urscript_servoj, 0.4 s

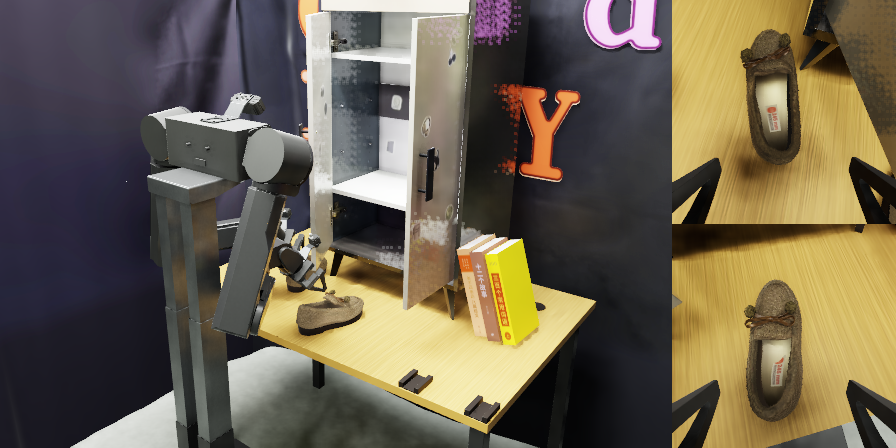R joints 21 -3 38 -110 20 -45 56, 253 -69 163, 65 -13 -75, -20 -98 0, 99. L joints 5 -17 -38 103 20 53 -51, 396 161 151, 65 6 -75, 23 -97 12, 99. Camera -984 -1206 952, 72 61 -34, 65 -76 0
servoj([0.3614, -0.0587, 0.6591, -1.9275, 0.3554, -0.7910, 0.9759]) # right
rq_move(2) # right
servoj([0.0896, -0.2897, -0.6591, 1.7958, 0.3426, 0.9266, -0.8840]) # left
rq_move(3) # left

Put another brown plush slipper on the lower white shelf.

servoj([0.3740, -0.0486, 0.7109, -1.8887, 0.3424, -0.8513, 0.9559]) # right
rq_move(3) # right
servoj([0.1269, -0.2984, -0.6947, 1.7407, 0.2925, 0.9366, -0.9396]) # left
rq_move(0) # left
